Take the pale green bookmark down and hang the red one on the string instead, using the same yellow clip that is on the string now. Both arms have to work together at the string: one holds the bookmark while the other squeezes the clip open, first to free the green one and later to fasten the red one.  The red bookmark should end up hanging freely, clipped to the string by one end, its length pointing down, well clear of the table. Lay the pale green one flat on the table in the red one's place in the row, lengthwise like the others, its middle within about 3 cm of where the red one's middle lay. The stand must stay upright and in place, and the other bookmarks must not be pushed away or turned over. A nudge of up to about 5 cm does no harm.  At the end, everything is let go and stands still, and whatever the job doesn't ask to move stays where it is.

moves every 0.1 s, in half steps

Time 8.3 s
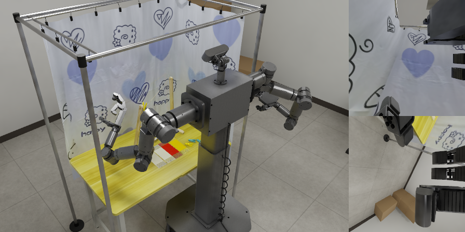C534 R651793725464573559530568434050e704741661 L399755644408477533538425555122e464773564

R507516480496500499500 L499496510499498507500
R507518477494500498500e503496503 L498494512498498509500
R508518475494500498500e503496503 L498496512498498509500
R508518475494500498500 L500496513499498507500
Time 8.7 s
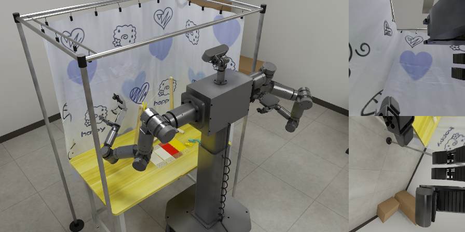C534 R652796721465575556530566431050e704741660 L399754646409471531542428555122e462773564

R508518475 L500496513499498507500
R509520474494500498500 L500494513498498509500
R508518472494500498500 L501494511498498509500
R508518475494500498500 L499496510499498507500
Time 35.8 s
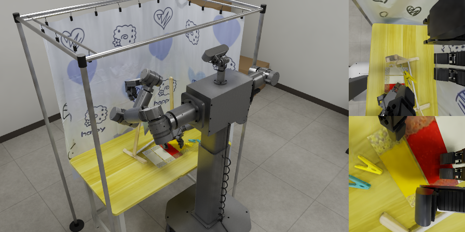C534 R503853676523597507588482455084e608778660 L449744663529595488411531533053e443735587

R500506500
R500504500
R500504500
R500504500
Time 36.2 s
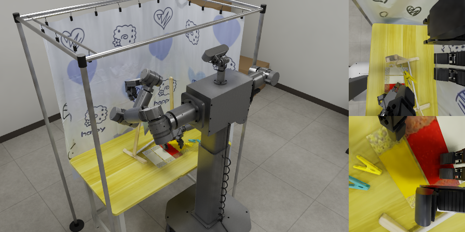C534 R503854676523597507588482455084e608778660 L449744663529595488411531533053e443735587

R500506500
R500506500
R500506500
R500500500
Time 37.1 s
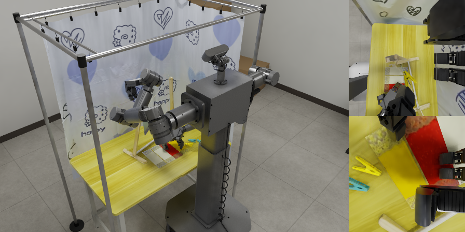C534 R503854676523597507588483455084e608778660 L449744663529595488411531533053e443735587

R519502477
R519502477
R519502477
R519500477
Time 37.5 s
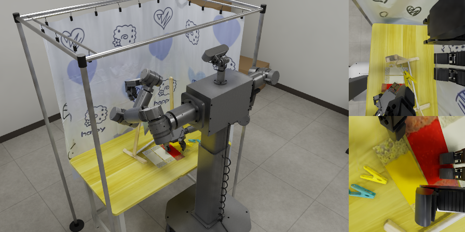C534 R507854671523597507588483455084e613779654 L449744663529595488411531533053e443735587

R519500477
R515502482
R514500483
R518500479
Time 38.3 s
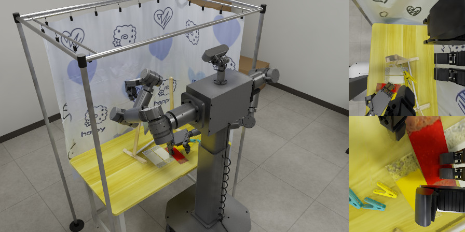C534 R514854662523597507588483455084e620779645 L449744663529595488411531533053e443735587

R519500477
R515502482
R515502482
R517500480
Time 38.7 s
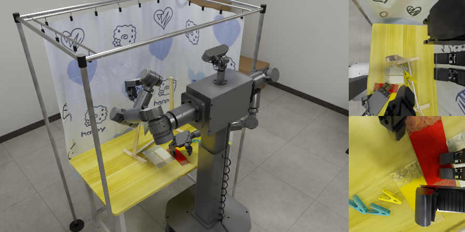C534 R518854658523597507587483455084e623779641 L449744663529595488411531533053e443735587

R519500477
R519500477
R519502477
R519502477
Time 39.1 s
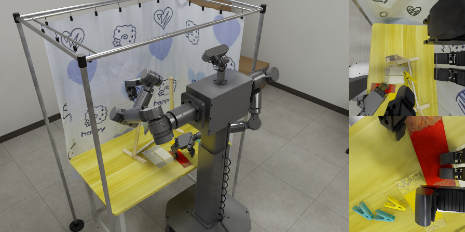C534 R521854653523597507588483455084e627778636 L449744663529595488411531533053e443735587

R519502477
R515502482
R515500482
R517500480
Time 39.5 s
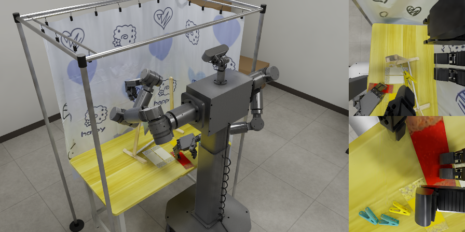C534 R524854650523597507587483455084e630777633 L449744663529595488411531533053e443735587

R518500479
R517500477
R518502476
R519502477
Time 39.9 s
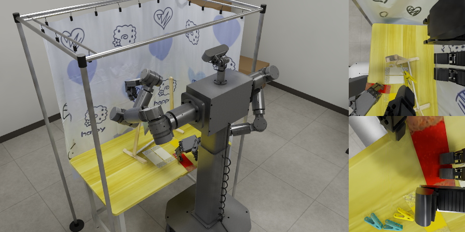C534 R528854645523597507588483455084e633776629 L449744663529595488411531533053e443735587

R517500480
R515500482
R516500487
R518500491
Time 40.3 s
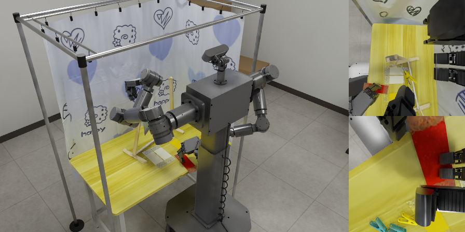C534 R532854641523597507588483455084e636775626 L449744663529595488411531533053e443735587

R518502491
R515502492
R512500495
R512500495
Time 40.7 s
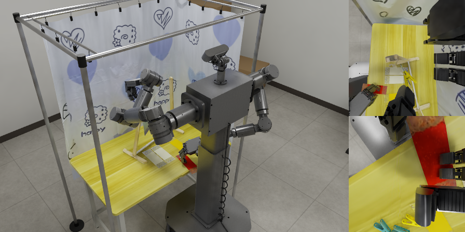C534 R535854640523597507587483455084e639774625 L449744663529595488411531533053e443735587

R512500495
R509500495
R508500496
R507500498
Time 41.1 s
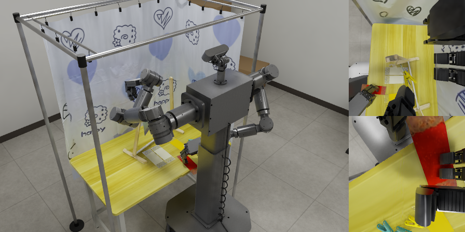C534 R537854639523597507588483455084e641774625 L449744663529595488411531533053e443735587

R505500497
R505500497
R505500497
R505500497
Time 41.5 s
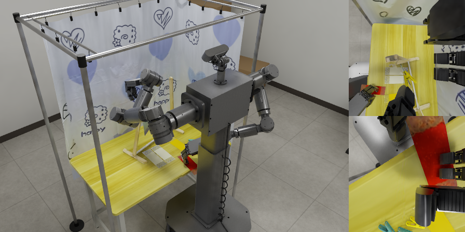C534 R538854639523597507588483455084e642774624 L449744663529595488411531533053e443735587

R505500497
R504500498
R504500498
R504500498
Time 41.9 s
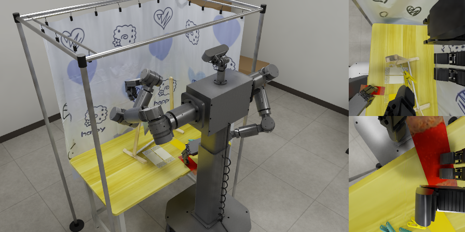C534 R539854638523597507588483455084e643773624 L449744663529595488411531533053e443735587

R504500498
R504500498
R504500498
R505500497
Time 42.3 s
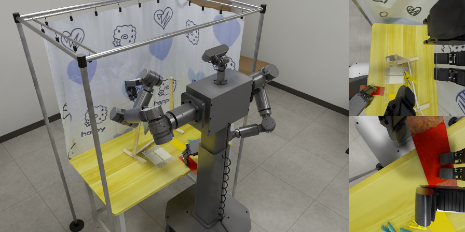C534 R540854638523597507588483455084e644773624 L449744663529595488411531533053e443735587

R504500498
R504500498
hold
hold
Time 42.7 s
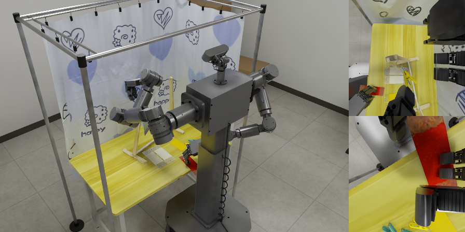C534 R541854637523597507588483455084e645773624 L449744663529595488411531533053e443735587

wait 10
R498490506 L501506498
R494478510503498500500 L503512500
R493474512 L504512501
R494476510501498498500 L506512500
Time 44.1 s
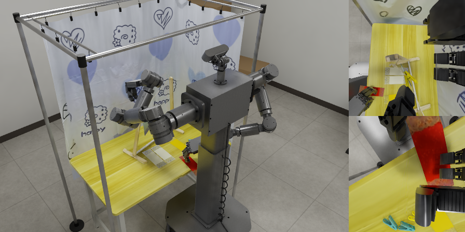C534 R540851639523597509588483456085e645773623 L449746662529595488411531533053e443735586

R494476510501496498500 L506514500
R493476512503496500500 L506514500
R493476512 L506512500
R497482516505496497496 L506512500
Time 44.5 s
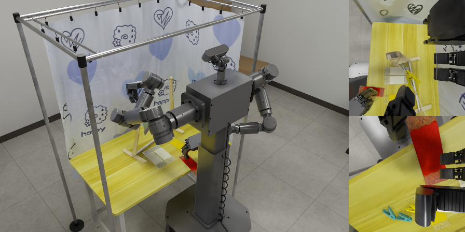C534 R539845642524596512589483458084e644773623 L450749662529595488411531533053e444737586

R498484521508492496500 L506514500
R499484523508492496500 L506516500
R499484526510492498500 L506516500
R499484523510490498500 L506516500
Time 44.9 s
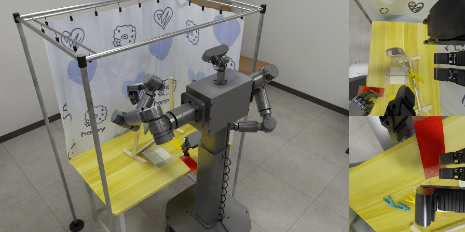C534 R539842647525595519591483462081e644774625 L452752662529595488411531533053e445739585

R500486521508492496500 L506514500
R499486523508492496500 L507514498500498500495
R499486523508492496500 L506514500500498500495
R498484524508492496500 L506516500
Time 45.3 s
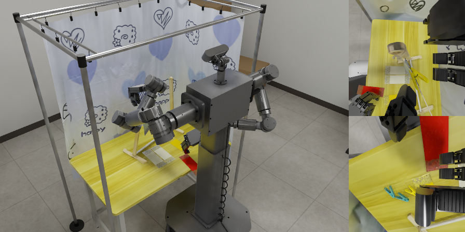C534 R539839651526593525593483466081e643776628 L453755662529595488411531532047e446741585

R498484524510490498500 L506516500
R498484524510490498500 L506514500
R500486521508492496500 L506514500
R500486521508492496494 L500510500500500500487
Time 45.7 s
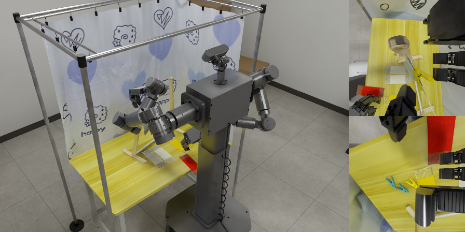C534 R538836656526591533594483471081e643778633 L454758662529595488411531532047e446743584

R499484523508492496495 L496506502500500500487
R498484524508492496500 L493504502501500498505
R498484524510490498500 L493504502
R499484526510490498500 L493504502498498499500
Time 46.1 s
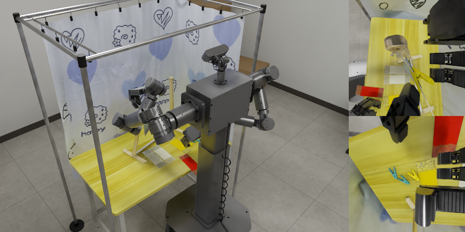C534 R538833661526587541596483477073e641780638 L453759662529595489411531532033e446743583

R500486521508492496500e488502505 L496502502
R499486523508492496500e485502503 L493502502498500499494
R498484521507492498500 L493502502500500497494
R499484523508492496500 L493504502
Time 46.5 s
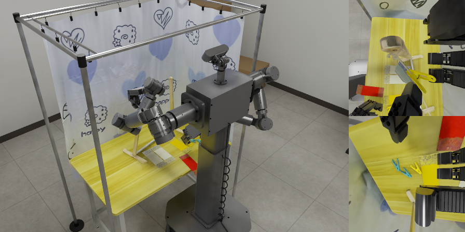C534 R538829666525583549597482482073e639781641 L452760663531594488411533532027e445743583

R499484523508492496500 L490504502
R498484524508492496500 L490502502498498499500
R499486523508492496500 L493502502
R500486521510492498494e486502507
